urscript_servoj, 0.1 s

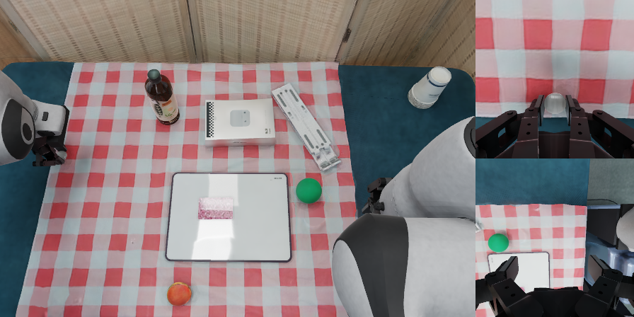R joints -1 -40 0 -154 -1 112 45, 324 -257 296, -4 -1 -100, -100 1 4, 85. L joints 18 31 -1 -113 1 145 59, 586 420 45, 0 0 -100, -100 -2 0, 26. Camera 215 -38 879, 39 0 -92, 0 -100 0
servoj([-0.0136, -0.6991, -0.0020, -2.6902, -0.0108, 1.9560, 0.7880]) # right
rq_move(0) # right
servoj([0.3130, 0.5462, -0.0261, -1.9800, 0.0229, 2.5261, 1.0329]) # left
rq_move(176) # left

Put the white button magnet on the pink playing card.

servoj([0.2711, 0.4683, -0.0319, -2.0560, 0.0236, 2.5222, 0.9822]) # left
rq_move(255) # left
